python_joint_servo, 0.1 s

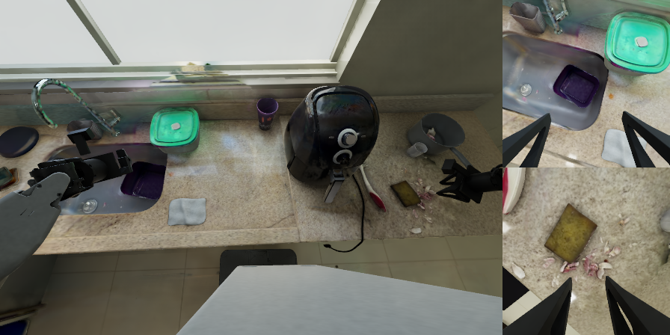R joints -51 -99 88 98 -32 -19 40, 362 -621 102, 16 13 -98, 80 -60 5, 42. L joints -46 63 28 -130 104 36 -54, 412 466 213, 55 17 -82, 30 -95 0, 89. Torso joints -146. Base. Head 0 65. Camera 164 61 736, 41 -2 -91, -1 -100 1
right.servo_j([-0.884, -1.720, 1.538, 1.709, -0.567, -0.339, 0.703])
right.gripper.move(0.042)
left.servo_j([-0.797, 1.094, 0.497, -2.265, 1.812, 0.631, -0.942])
left.gripper.move(0.089)
torso.move(-0.146)
base.move(0.000, 0.000, 0.000)
head.move(0.000, 1.138)

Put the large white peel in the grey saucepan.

right.servo_j([-0.862, -1.752, 1.556, 1.763, -0.510, -0.280, 0.706])
